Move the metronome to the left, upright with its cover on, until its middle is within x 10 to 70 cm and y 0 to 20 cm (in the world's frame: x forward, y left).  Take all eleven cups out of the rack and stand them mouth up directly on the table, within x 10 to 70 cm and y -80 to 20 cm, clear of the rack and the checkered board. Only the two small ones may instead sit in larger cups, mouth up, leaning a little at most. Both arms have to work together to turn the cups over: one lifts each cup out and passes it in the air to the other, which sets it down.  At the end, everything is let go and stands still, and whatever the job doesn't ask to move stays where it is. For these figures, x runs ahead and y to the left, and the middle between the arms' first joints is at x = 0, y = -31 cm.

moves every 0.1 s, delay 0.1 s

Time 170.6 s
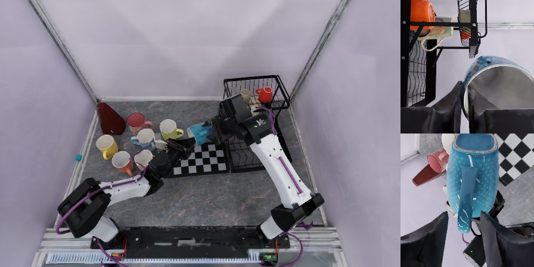C558 R508670364465578553537563432042 L498691369549502587500400502007

R500500499 L498498500
R507491489499500499500
R514484478498499497500
R517481475497499497500
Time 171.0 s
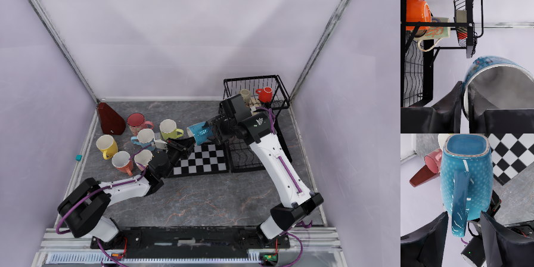C558 R508669363466579551538561431042 L498690369549501587499400501007

R523475475502497495500 L499507499498500505494
R528473477505496493500 L499515499495501510494
R531471479508495492500 L499521499494501513494
R541476488514495490500 L498525498491501518494
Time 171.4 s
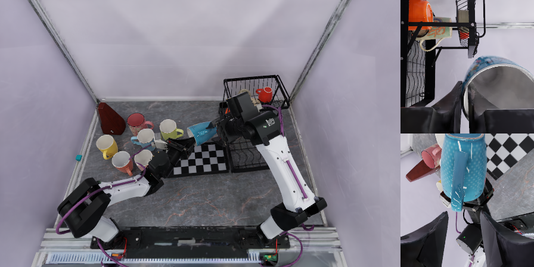C558 R512663358467580551543561433042 L498692368549503587502400502007

R548485496518495487500 L497526498490502522494
R541494500515496488500 L497518499492501519494
R537503510516496486500 L499510497492502519494
R533511518518494485500 L500505494493501519494
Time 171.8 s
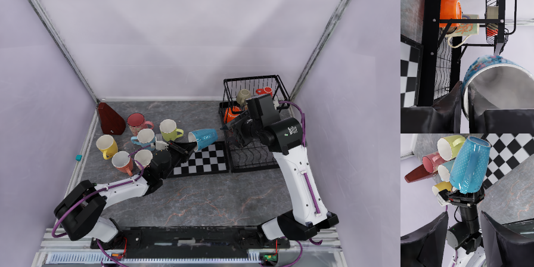C558 R525658355472576559551564442042 L497700367549519585519403511007

R529516520515495486500 L501502494494501518494
R531515525518495486500 L501500490493501519494
R529511528522494486500 L503502485492501521494
R526511527521494486500 L501503484492501521494
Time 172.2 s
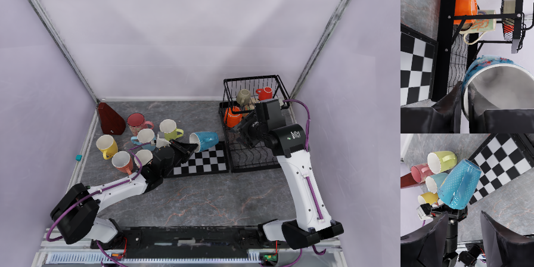C558 R533665358478574564562561451042 L497701365547532582534407516007

R527513529522494485500 L500501480492500522494
R526512532523494485500 L498500477492500523494
R524513531522494486500 L497499478492499522494
R525514532522494485500 L497497475492499523494
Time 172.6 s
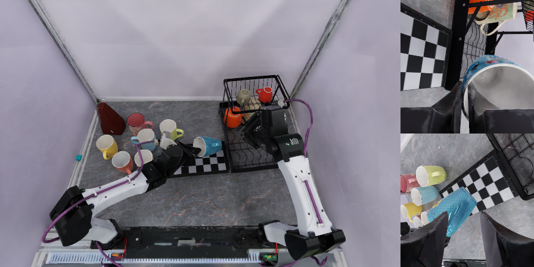C558 R541674364482568571572558462042 L500701359543545578550416521007

R524511534524494485500 L495497474492499524494
R522510531523494486500 L493499476493498523494
R522510532523494485500 L492503474492499525494
R522509533525493485500 L491510473491498527494
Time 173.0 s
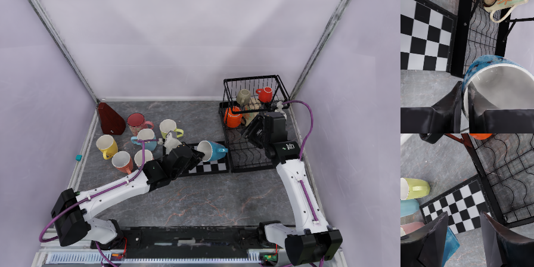C558 R549684371487561578581552473042 L503696351539554574562425523007

R520507531524493486500 L490514475490498527494
R521510530523493486500 L490516473490498528494
R520509530523492486500 L488515472490498528494
R519509529522493487500 L486514474491497527494
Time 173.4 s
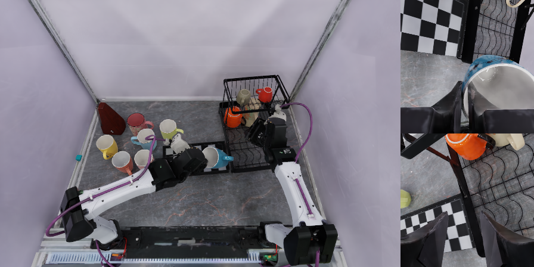C558 R555693378490552585589543484042 L506695344532565569574438525007

R520514530522493486500 L486514474491497528494
R520516532522492485500 L484516474491497529494
R518514530522492485500 L482516478492497529494
R519513530522492484500 L480520479492498530494
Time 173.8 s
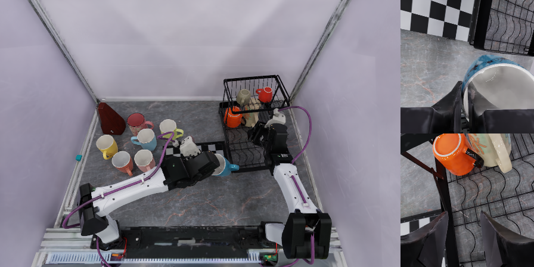C558 R562702385490542590594534494042 L510695336523575563584452527007

R519511530524492484500 L477523480492499531494
R518508528523492485500 L476522483493499530494
R519509528524492484500 L479528487492500530494
R519507528525491483500 L481532491491501530494
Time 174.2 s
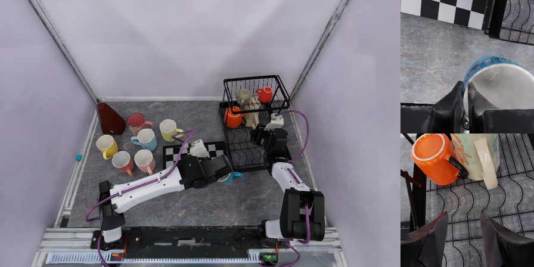C558 R568713392489533594598521504042 L512699331511582556591468528007

R515501524524492485500 L481530495492501527494
R513500518521493487500 L481537496493501524494
R509494512518495490500 L478538497494501521494
R507492510516495492500 L479536498495501519494
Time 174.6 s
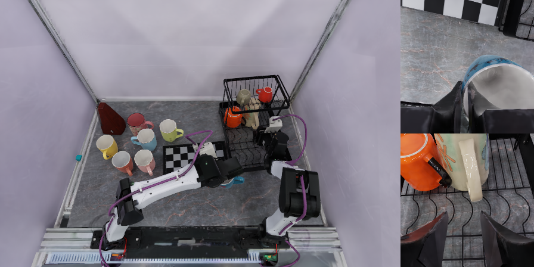C558 R573720399486523596599509512042 L515707331501586551594482529007

R506495507512497493500 L480536499496501517494
R504496503509497495500 L480533499497501516494
R502494501507498497500 L476531498497501516494
R501491499507499498500 L475527498497501516494
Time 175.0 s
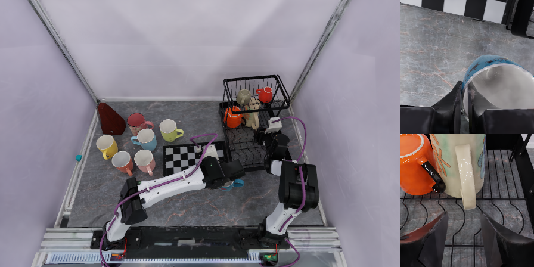C558 R575722402485517597599503515042 L516713331499587549595485529007

R501491499506499499500 L473525498498500516494
R501493498505499499500 L473524498498500516494
R501496498504500499500 L472524497498500516494
R501496498504500499500 L471523497498500516494
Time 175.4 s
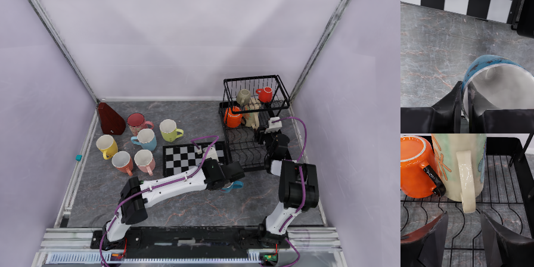C558 R575720402484514598599501516042 L516717331497587549595487528007

R501497497 L471522497498500515494
R501499497 L472519498498500515494
L473515498498500515494
L474510498498500514494
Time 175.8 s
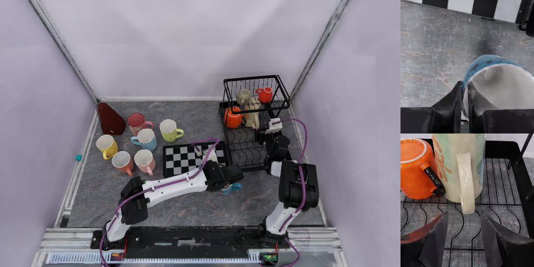C558 R575719402484512598599500516042 L515721330496588548595489528007

L474510498498500514494
L473510498498500514494
L473510498498500514494
L474510498498500514494
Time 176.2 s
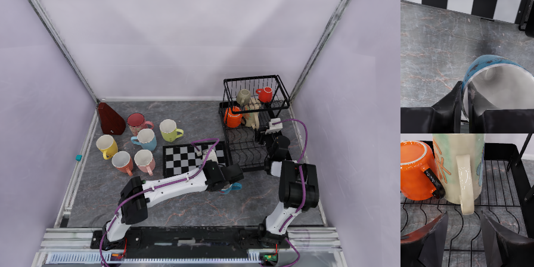C558 R575719402484511598599500516042 L515721331496588548595489529007

L474510497498500514494
L477508496499501513494
L480504496499501510494
L485500497500500507494
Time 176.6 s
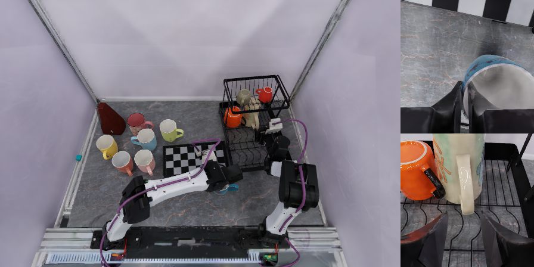C558 R575719402484511598599500516042 L512724331490588547596496529007

L490498498500500504494
L495497499
L499497499
L501497499
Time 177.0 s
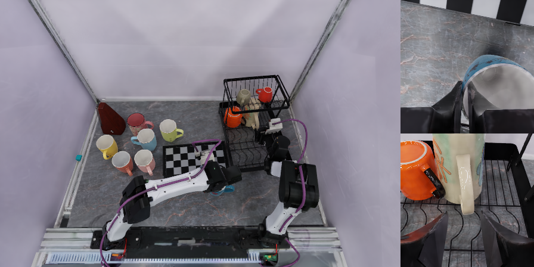C558 R575719402484511598599500516042 L509724330485587547596502529007

L502497500
L502497500
L502497500
L502497500
L502497500
L501497500
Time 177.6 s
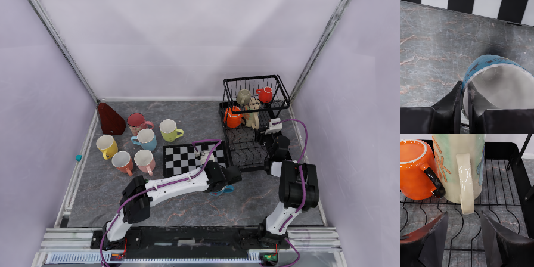C558 R575719402484511598599500516042 L508724330484587547596502529007

L501498500
L501498500
L501498500
L501498500
L501498500
R501509508501499500500 L504501500501500498494
R501519516503497500500 L506504500501500496494
R499529526502497500500 L505507500501500497494
R499526533503498500500 L503507501
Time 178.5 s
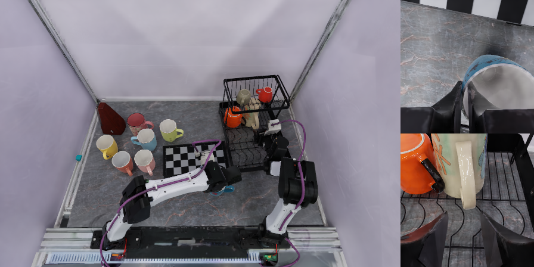C558 R575726402483515597599502517042 L508725330485587547596502529007

R499506532507499499500 L504504501
R498491534509499499500 L503502501
R496487535508499499500 L502502500500500498494
R494485533508499499500 L502501500
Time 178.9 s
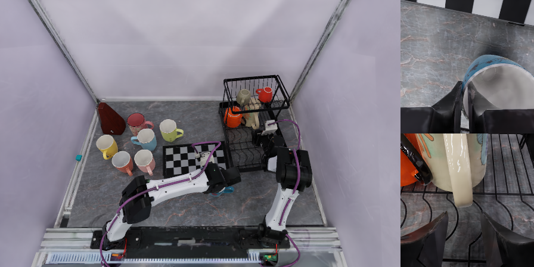C558 R575736409482517597598503518042 L508727330485587547596501529007

R493486528506499499500 L502501500
R495489517504500500500 L502501500500500499514
R498490511504501500500 L502501500500500499507
R500492508503501500500 L502501500500500499506
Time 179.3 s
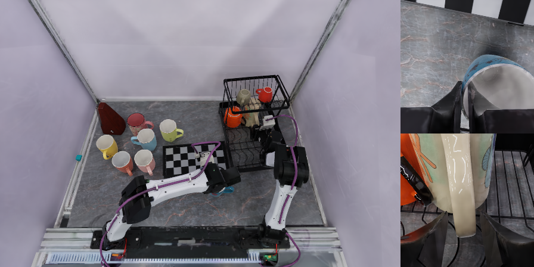C558 R573734416480513597598501520042 L509727330486587547596500529012

R500493507 L500503499
R500493507 L499505499
R500493508 L499505499
R500493507 L499505499
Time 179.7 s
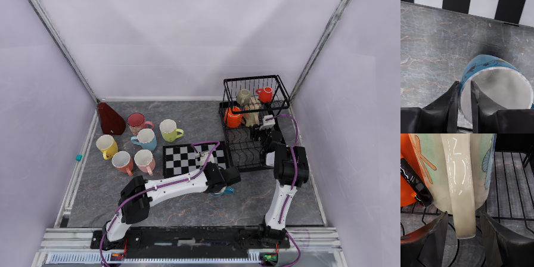C558 R573734416480513597598501520042 L509726330487587548596499529014

R499494505502501500490 L499505499499500501512
R498495502502501500490 L499504499499500501512
R497497501501501500481 L495493498498500503510
R496497500501500500488 L491482496498500505500
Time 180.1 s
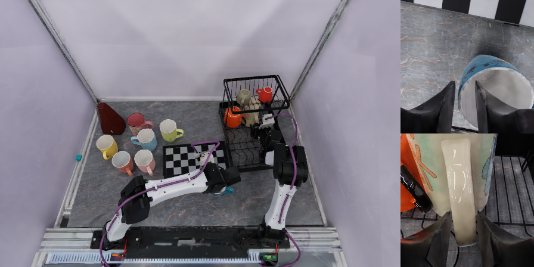C558 R573733417481512597598501519032 L509726330487587548596499529025

R497497499501500500476 L494467497499500502500
R497498499501499500483 L498456499500500499500
R498498499500500500487 L499460500500500498500
R499494495501499500487 L496458501502499494500
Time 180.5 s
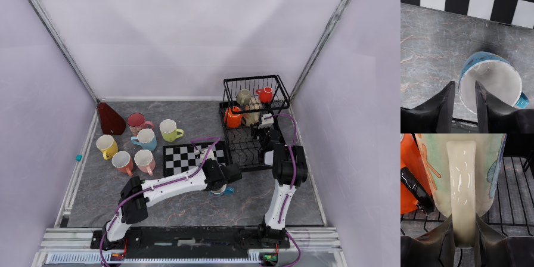C558 R572733418481512598598501519019 L510718331488587548596497529025

R500489492501499500487 L492455502504498489500
R500487491 L491455502505498487500
R507484486502498499490 L489453505508498481500
R514481482503498499490 L490457509509497477500
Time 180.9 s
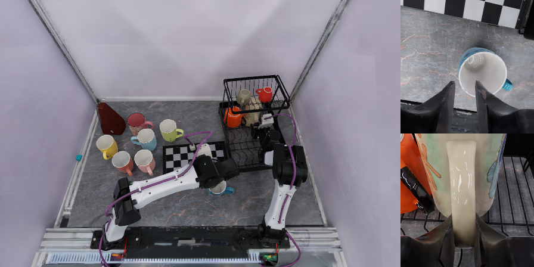C558 R572733417482512598598501518019 L508707330496586551595487529025

R520479474504499498490 L489466512510496475523
R523478469506499498490 L493467515512496473523
R522477465507499497490 L495471516512496471516
R519477465508499497490 L497473518513497470500
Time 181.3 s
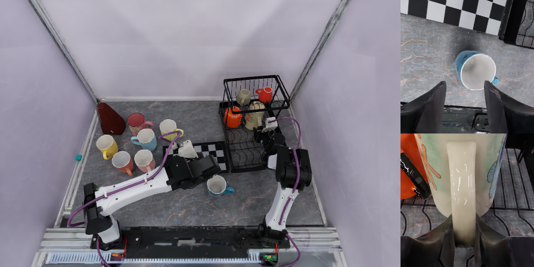C558 R576733410481514597598502519019 L501698332511581558589466530048

R515476466508499497490 L496475519513497470500
R513475468509499497490 L497475519514498469500
R509476464505500499490 L498476518514499469500
R504478460501500501490 L498476518514500469500
